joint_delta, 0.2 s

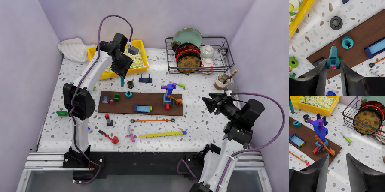R joints -33 33 37 -23 -63 -19, 232 -279 262, 85 51 -15, 52 -85 4, 32. L joints -23 120 121 -69 4 12, 416 121 169, 30 -21 -93, -58 -81 0, 24. Camera -159 8 966, 49 -1 -87, 0 -100 1

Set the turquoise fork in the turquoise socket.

R363494549222419298501 L466443446542417331484
